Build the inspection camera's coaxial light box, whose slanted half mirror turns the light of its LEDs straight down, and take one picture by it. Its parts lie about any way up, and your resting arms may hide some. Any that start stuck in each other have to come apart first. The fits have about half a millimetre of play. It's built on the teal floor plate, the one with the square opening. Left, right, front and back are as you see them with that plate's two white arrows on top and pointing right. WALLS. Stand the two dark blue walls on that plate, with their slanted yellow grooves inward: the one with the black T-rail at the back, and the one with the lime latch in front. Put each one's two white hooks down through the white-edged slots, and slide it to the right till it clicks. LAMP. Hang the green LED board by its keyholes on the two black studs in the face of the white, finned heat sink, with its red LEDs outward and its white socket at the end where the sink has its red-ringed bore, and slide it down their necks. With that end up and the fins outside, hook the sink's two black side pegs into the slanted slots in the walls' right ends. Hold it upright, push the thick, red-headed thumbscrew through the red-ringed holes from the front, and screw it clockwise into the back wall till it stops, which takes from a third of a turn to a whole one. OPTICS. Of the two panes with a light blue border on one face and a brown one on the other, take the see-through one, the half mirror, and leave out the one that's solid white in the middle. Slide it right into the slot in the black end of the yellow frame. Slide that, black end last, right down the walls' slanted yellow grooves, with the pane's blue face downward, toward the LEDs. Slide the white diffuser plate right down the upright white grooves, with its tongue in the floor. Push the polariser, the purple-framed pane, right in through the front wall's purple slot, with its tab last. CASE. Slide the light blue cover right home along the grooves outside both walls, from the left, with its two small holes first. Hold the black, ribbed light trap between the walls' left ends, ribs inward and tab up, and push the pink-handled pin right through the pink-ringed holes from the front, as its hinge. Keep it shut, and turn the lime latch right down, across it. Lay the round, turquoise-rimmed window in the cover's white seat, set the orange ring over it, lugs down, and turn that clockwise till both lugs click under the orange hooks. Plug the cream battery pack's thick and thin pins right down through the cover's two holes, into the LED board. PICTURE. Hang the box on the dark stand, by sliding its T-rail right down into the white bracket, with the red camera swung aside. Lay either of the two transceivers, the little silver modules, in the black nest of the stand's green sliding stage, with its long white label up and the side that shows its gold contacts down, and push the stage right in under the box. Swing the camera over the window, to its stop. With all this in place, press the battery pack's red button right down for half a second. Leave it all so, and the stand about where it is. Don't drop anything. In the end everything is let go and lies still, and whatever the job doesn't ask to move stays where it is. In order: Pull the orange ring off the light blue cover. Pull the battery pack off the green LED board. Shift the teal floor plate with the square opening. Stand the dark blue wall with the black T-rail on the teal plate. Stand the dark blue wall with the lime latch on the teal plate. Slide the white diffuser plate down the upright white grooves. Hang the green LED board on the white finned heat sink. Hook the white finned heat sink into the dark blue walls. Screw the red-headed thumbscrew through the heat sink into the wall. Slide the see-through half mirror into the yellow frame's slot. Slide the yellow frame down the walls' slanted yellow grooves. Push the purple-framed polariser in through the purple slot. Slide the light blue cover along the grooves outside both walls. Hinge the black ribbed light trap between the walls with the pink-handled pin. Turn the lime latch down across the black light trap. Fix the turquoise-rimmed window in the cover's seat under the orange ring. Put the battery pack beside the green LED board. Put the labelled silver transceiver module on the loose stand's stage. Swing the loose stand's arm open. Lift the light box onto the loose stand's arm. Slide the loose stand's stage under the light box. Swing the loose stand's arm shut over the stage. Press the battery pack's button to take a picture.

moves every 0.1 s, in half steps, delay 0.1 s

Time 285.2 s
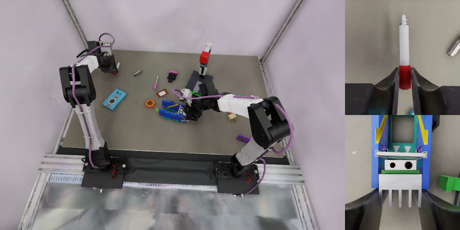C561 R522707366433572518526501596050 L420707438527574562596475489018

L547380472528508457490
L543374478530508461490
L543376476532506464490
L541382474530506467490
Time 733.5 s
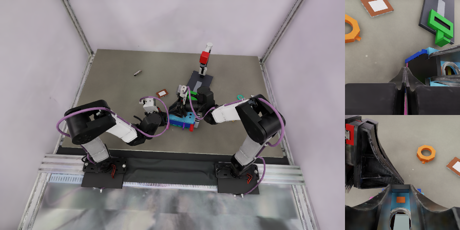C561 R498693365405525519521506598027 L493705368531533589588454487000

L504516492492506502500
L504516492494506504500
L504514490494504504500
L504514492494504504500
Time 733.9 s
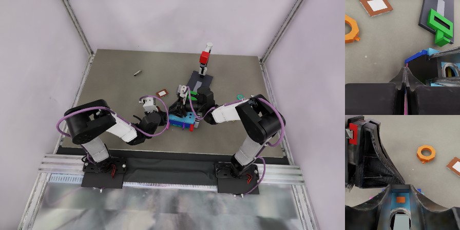C561 R499693365405525519521505598027 L493706368532534589588454486000

L502514492494504504500
L500514492496504504500
L500512492496504504500
L498512492
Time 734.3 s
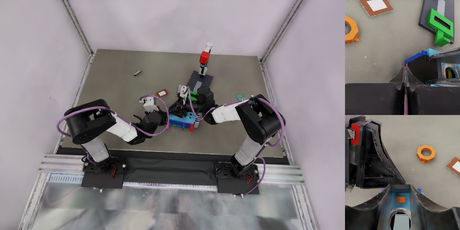C561 R499693365405525519521505598027 L494706368532534589588454486000

L498512492
L500512492
L500512492
L498512492
L498512492
L498512492
L498512492
R500502500498500500516 L498512492
R500502500498500500516 L498512492
R500500500500500502513 L498512492
R496492504 L498512492
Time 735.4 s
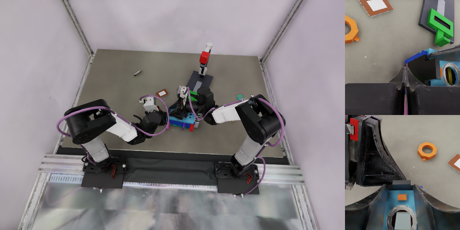C561 R499694364405526519522506597041 L494706368532534588588454486000

R496492504 L498512492
R496492504 L500510492
R496492504 L500510492
R498492504 L500510492
R498494504 L500510492
R496494504 L500510494
R496494502 L500510492
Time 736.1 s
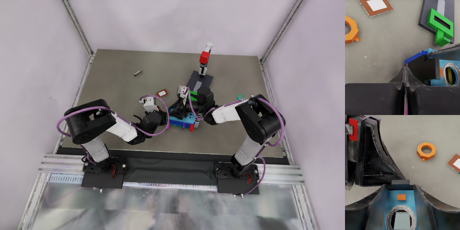C561 R499694365406526520522506597042 L494706368532534588588454486000

R496494500 L500510492
R498494500 L500510492
R498494500 L500510494
R498496498 L500510492
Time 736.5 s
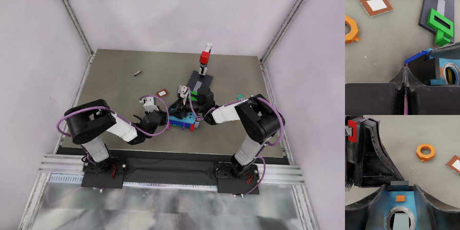C561 R499694365405525520522506597042 L494706368532534588588454486000

L500510492
L500510494
L500510494
L500510492
L500510492
L500510492
L500510492
R510482498 L484500497496502502500
R520466497502498500500 L468488502494502502500
R530450493 L460480506488498503500
R538442490 L456474510486494505500
R544450492500502498500 L459468518488486505500
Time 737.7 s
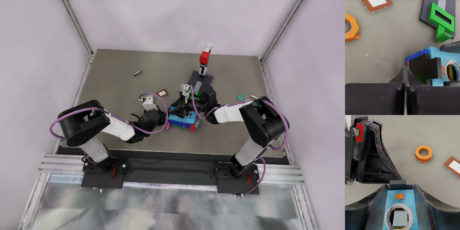C561 R502688365405523521523505597042 L492706367536542583588455485000

R548464494498504494500 L465460528490480502500
R558484503492514490500 L476444537496474496500
R562498509488518491500 L484428545504472490500
R555506509488520491500 L486424547509472488500
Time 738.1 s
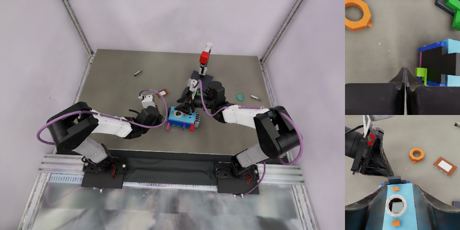C561 R509681366407524527529505596042 L488708365531556577592461492000

R549514510488520491500 L484426547513472487500
R542520506488518491500 L486426549515472487500
R540520506488518491500 L488424551517474485500
R536518506490516490500 L492420552519474483500
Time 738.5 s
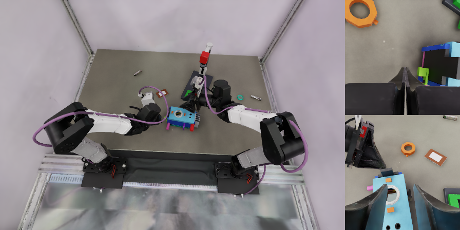C561 R515681369410527533536507593042 L486708365527562574593463497000

R532516504490514492500 L492420552521474483500
R530514503492514492500 L494420552523476483500
R528514505492514494500 L497418554525476483500
R528514505492514494500 L497418554525476483500
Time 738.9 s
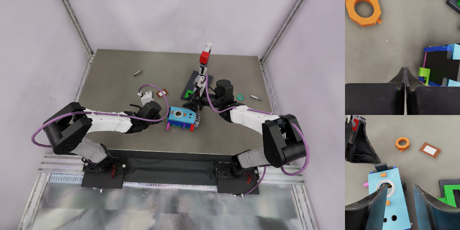C561 R518681370412529537541508591042 L485708365524564573593464500000

R524514503492512494500 L499418554525476483500
R520514499492510494500 L499418554527478481500
R514512497494506496500 L499420554529478481500
R512510495494506496500 L499420554529478481500
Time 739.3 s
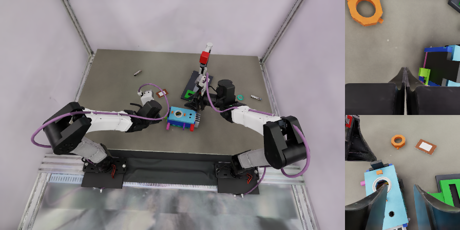C561 R520682370413530540544509589042 L485707365524565572594465501000

R510510498494504496500 L501422554529478481500
R510512498494504496500 L500426552527480483500
R508510498496504498500 L500440546525482487500
R506506498 L498460534520486493500
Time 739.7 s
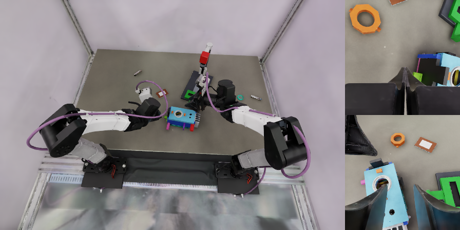C561 R521683370414532540546510588042 L486700369524559577591458503000

R502502498 L495480522514488497500
L495490514508492500500
L496496506
hold
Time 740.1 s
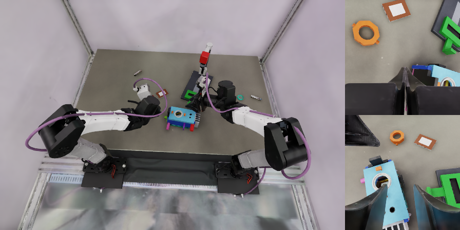C561 R522683370415533541546511588042 L485697372521553582590456505000

L500506498
L502506496
L502506496
L502506496
L502506496
L502506496
L502506496
L502506496
R523506519496512496517 L498506508488494503540
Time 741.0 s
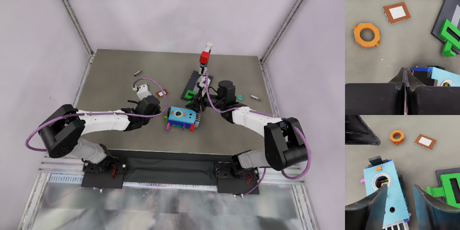C561 R522683370415533541546511588042 L485697372521553582590456506000

R548512538492526494517 L493508518478484505540
R550514538492528494512 L493508518478484505540
R562518543488534493500 L479514517470478507533
R566520543486536491500 L466524510464474510529
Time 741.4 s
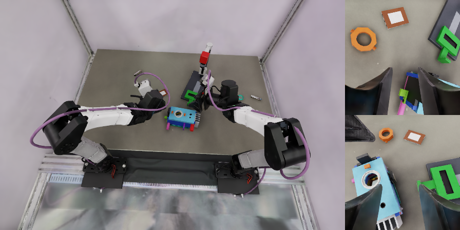C561 R528685374421535550556512582058 L487694376516557581589456514052

R558518535486530493500 L466526506467476512518
R566518539486534491500 L462522506467474512500
R570516541486536491500 L456524498463472512500
R560512537488532493500 L460522496467474512500
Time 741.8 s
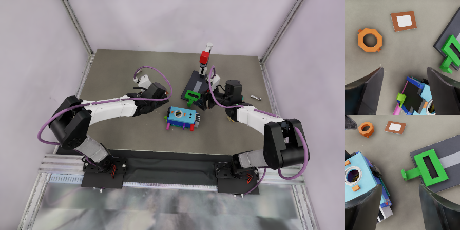C561 R537688379431542559569514571058 L484694380505567574587461530070

R570516535488536493500 L456520498467470512500
R574520533486538493500 L454522492465468514500
R565518527488532493500 L455522490469474513500
R573518527486534493500 L454528494467470514500
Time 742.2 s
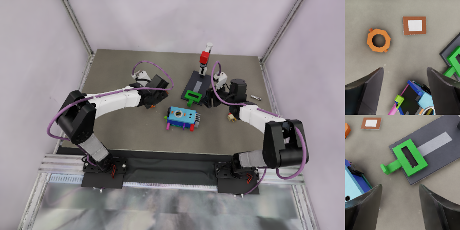C561 R548690383444547568581515556058 L482693383493575566582467546070

R577518526486536493500 L454536494465468514500
R567514525488532493500 L460534494469472513500
R575516528486536493500 L460540496469468513500
R578516530484538493500 L456542494467464516500
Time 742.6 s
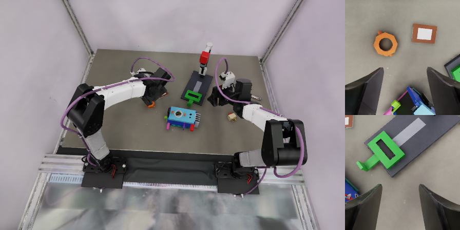C561 R558693385457553573589515542058 L479696386483581556576475560070

R567512529488532495500 L460534494471470513500
R572514535488536493500 L456536496471466515500
R574516539486538493500 L449540488469464517500
R562512537488532493500 L457532486473470515500
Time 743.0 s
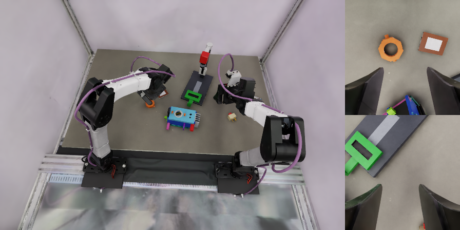C561 R567695389471558576596514526058 L476699389472585545567484572070

R574512541488536493500 L453536486471466517500
R578514538486538491500 L445536481469464519500
R568514535488534493500 L451528482471468519500
R576516534488538493500 L457522478477478515500
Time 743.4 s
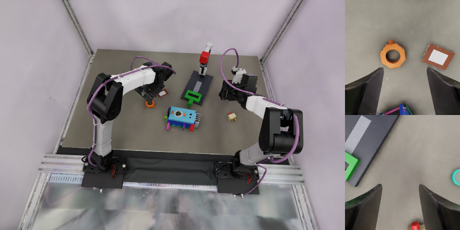C561 R578697395486563576599512509058 L474703393462586534556492583070

R582520530488540491500 L462514466481488513500
R571516527488534493500 L470506465484494511500
R579516526490536490500 L475504469486496509500
R575516520490534492500 L477504473486496509500
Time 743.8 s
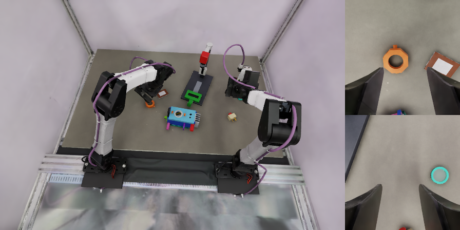C561 R588700399501568574599508491058 L472705391458586528552497585070

R573514521490534492500 L479504475488498507500
R557510515492526492500 L483504481490498504500
R549510512492522494500 L487504489494498502500
R542508508494520494500 L492504494
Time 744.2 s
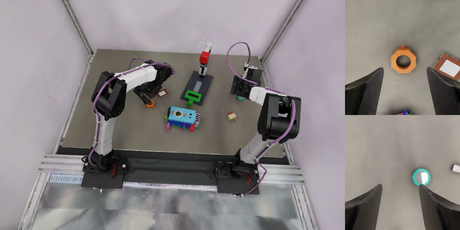C561 R595702401511570571598505480058 L470705389456587525551501586070

R543508510494520494500 L496504496
R540508508494518494500 L498504498
R536508508494516494500
R532506508494514496500
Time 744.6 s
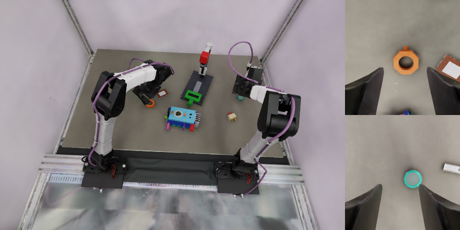C561 R599703401517571568596503473058 L469705388456587523551502586070

R532506508494514496500
R532506506494514496500
R528506505496512496500 L502498502
R522504503496510496500 L502498502
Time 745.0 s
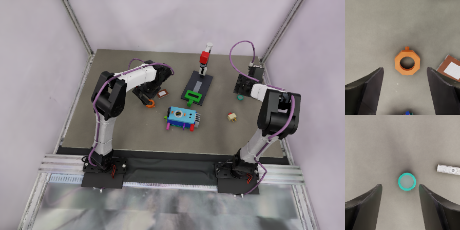C561 R602704402521572567595502468058 L469705388456587523551503586070

R516504503496506496500 L502498504
R514502505498506496500 L502498502
R512502505 L502498504
R512500505 L502498502
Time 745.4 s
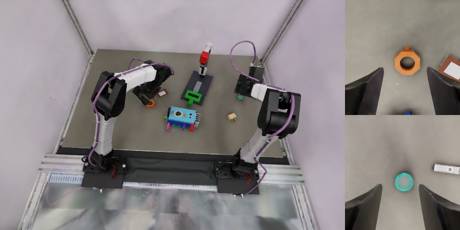C561 R603704402522572566594501467058 L469705388456587523551503586070

R510500506 L502498504
R506500504 L502498502
L502498502
hold
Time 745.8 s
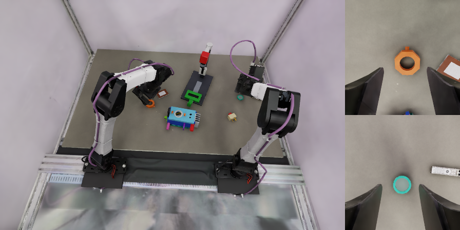C561 R604704403524572565594500465058 L469705388456587523551503586070

hold
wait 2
R500518500 L502516502
R502530500498498502500 L502530504
R502540500 L502540504
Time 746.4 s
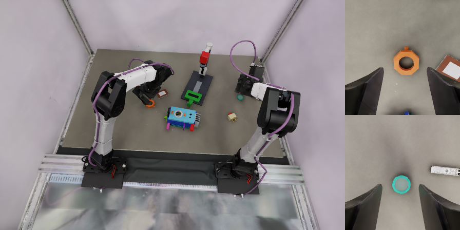C561 R605705403524573564594500465058 L469706389456587524551502586070

R502540502 L502544504
R498528504 L502538504
R494524502504496500500 L500538502
R494524498 L500538500
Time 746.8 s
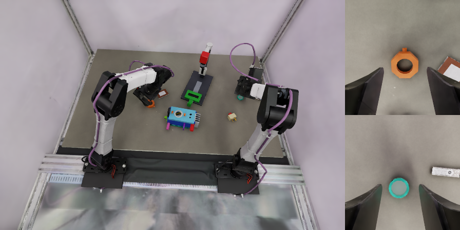C561 R606709403525573563593500464058 L470710389457587525551500586070

R492528494 L498538500
R492532492 L498538500
R492532492 L498536498
R492530494 L496536498
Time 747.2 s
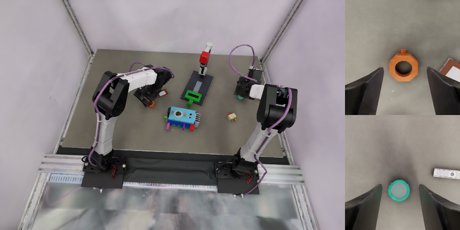C561 R606712403525573563593500464058 L470712389457587525551500586070

R492524494 L496530498
R492518494 L496526498
R492512494 L496522498
R492512494 L496520496
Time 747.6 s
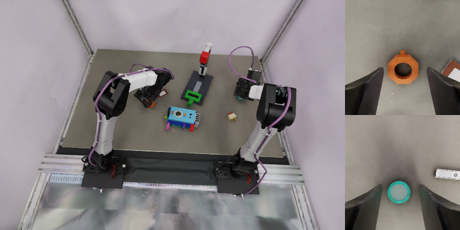C561 R606713404525573564593500464058 L470714389458587526551499586070

R492512492 L496520496
R492510492 L494520494
R494506496 L496518496
R494500500 L496512496
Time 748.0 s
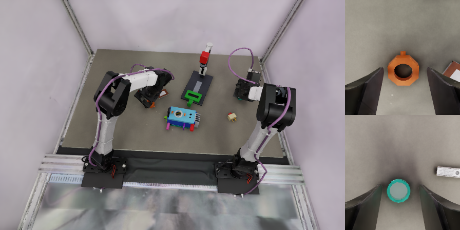C561 R606715403525573564593500464058 L470716389456587524551501586070

R496500500
hold
hold
hold
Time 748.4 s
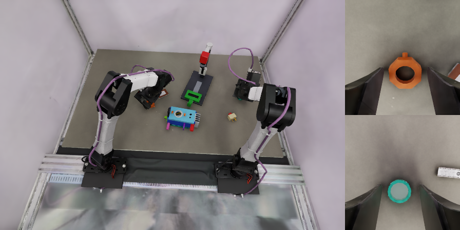C561 R605715403524572564594500465058 L470716389456587524551502586070

hold
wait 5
R500500498500500500464 L500496502502502500465
R500502498500500500464 L500496502502502500465
R500502498500500500474 L500496500500502500474
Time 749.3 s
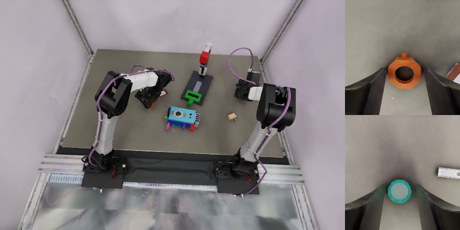C561 R605715403524573565594500465035 L470717389456587524551501586049

R500500498500500500489 L498496498500502500487
R500500498500500500489 L498496498500502500487
R500500498500500500489 L498496498500502500487
L498496498
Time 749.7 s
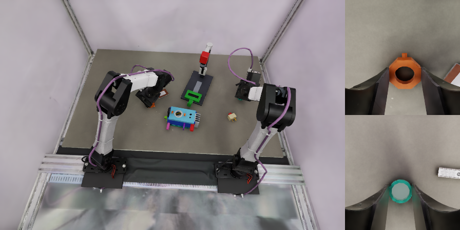C561 R605715403524573565594500465035 L470717389457587524551501586049

L498496498
L498496498
L498496498
hold
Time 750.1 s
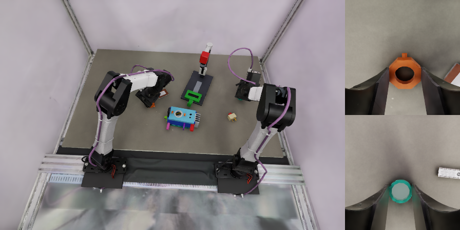C561 R605715403524572565594500465035 L470717389457587525551501586049

hold
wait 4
R498482498 L500478498
R498462498 L500458498
R488450495496492500490 L506446494498504492490
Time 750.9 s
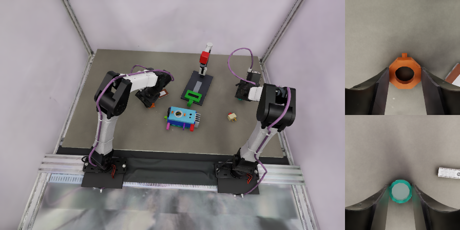C561 R605715402524573564594500465035 L469716388456587523551504586049

R480440495494484498490 L514436495499510482490
R466430500494472494490 L526434495498520468490
R454426502494462492490 L529440487496526460490
R440424503494452492490 L533452478496534458490
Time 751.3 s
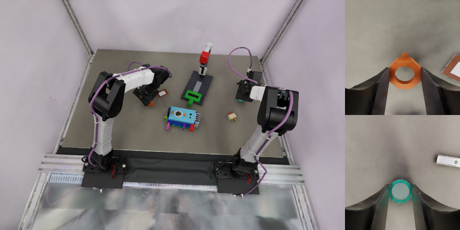C561 R602710397519578560596497474035 L468707385464590524557501582049

R432426499492448492490 L539462480498538454490
R432430495492446492490 L545468486502542454490
R434432493492446492490 L552466492506546452490
R432434491492444494490 L552464496510548451490
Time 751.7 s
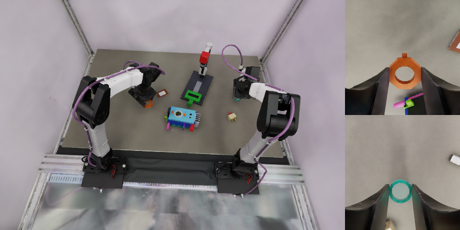C561 R592704394507582557600493498035 L469701379484596524569494572049

R431434489492444494490 L554464497514548453490
R431434489492444494490 L554464499518548453490
R429436487494444494490 L554464501520550455490
R429438485494444496490 L552462506524550455490
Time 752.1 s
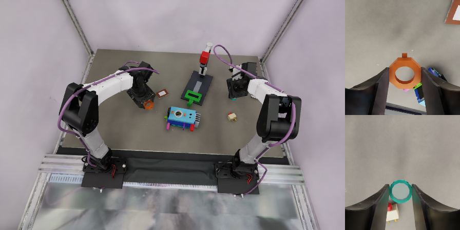C561 R582698390493586550596491528035 L472697374509596527580477555049

R429440483494444498490 L552462508528550457490
R429442483494442498490 L550462508530550457490
R427442483496442498490 L552460508534552458490
R425446482496442500490 L551458512536552460490
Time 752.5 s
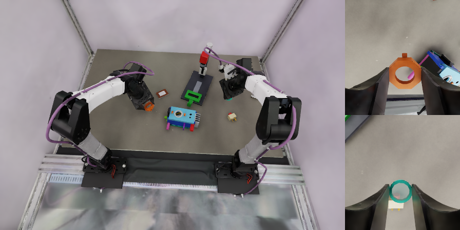C561 R574694387483589543586492550035 L473695371526592530585464538049

R425448480496442502490 L551458512538552460490
R425450480498442502490 L551458514542552460490
R425452478498444504490 L549458512544550462490
R423456478498442504490 L549456512546550462490
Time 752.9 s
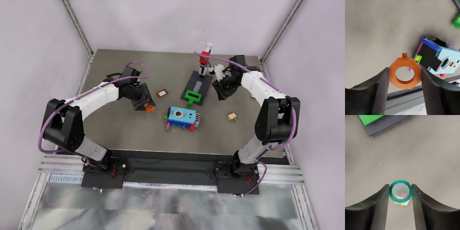C561 R564690383474591533570494571035 L475693369544584532585450516049

R423458476498442506490 L549452512548550464490
R423462478498442506490 L547450514550550464490
R423468476496442508490 L545452514552550465490
R421476474494444508490 L545452512554550465490
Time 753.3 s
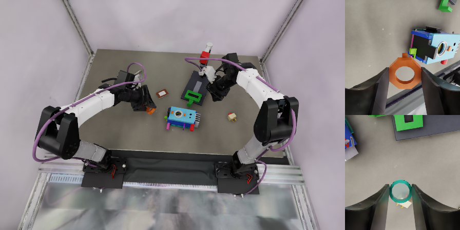C561 R554686379465591524548496588035 L477692367559573534579440492049

R419482474492444508490 L543452510557550467490
R419490472492444508490 L542450508557548467490
R419492472492442510490 L540448508559548467490
R418492470493442512490 L540446508561548469490
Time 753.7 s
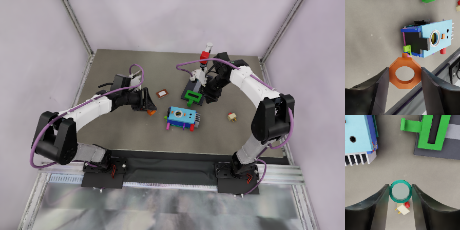C561 R543685374459591511523499597035 L479691365571561533570436467049

R419492472493442514490 L538446508563548469490
R416494470493444514490 L536446506563546471490
R416496468493444516490 L534446504565546471490
R414496466493444516490 L534446502565546471490
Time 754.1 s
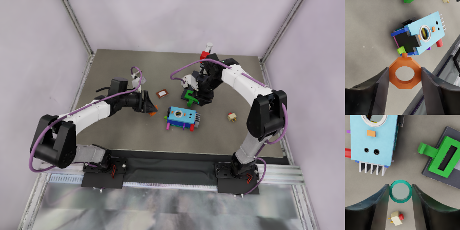C561 R533686370455589497496502600035 L481689364581549531557440444049

R414498466493444518490 L532446500567546473490
R412498466491444520490 L532446498567544473490
R412500464491444520490 L530448497567544475490
R435496473491460516490 L526450501555534477490
